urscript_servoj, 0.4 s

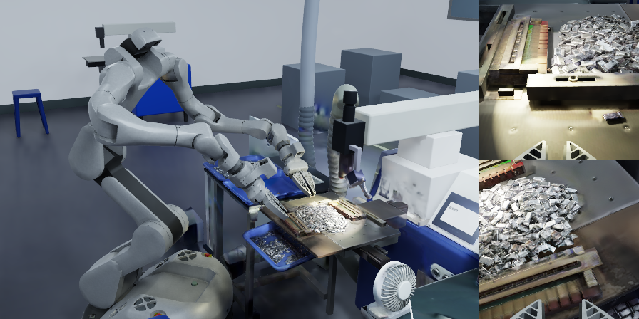R joints 9 -71 -75 -110 96 -35 -16, 611 -181 80, 56 36 -75, 39 -91 -14, 24. L joints 42 29 6 -85 -8 23 -47, 642 159 16, 61 -62 -50, -71 -70 0, 11. Camera 955 -1619 811, -31 89 -34, 94 33 0
servoj([0.1635, -1.2413, -1.3122, -1.9237, 1.6819, -0.6120, -0.2833]) # right
rq_move(205) # right
servoj([0.7282, 0.5040, 0.0978, -1.4866, -0.1382, 0.3994, -0.8209]) # left
rq_move(232) # left

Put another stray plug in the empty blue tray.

rq_move(202) # right
servoj([0.7572, 0.5237, 0.0678, -1.5469, -0.1497, 0.4345, -0.8332]) # left
rq_move(240) # left
